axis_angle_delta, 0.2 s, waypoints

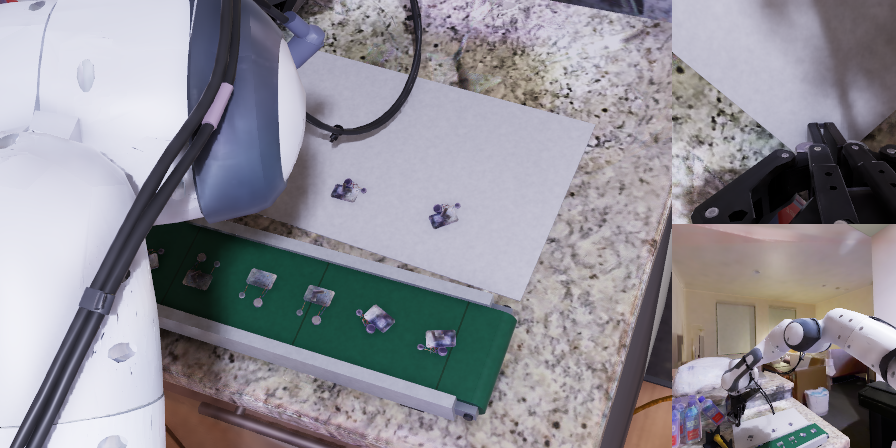R 737 89 15, 0 0 -100, -41 91 1, 8. Camera 9 -204 863, 51 19 -84, 10 -98 -16

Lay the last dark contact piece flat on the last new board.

position: -1.5 0.1 1.9; rotation: -0.01 -0.01 1.00 7.3; gripper: 0.0
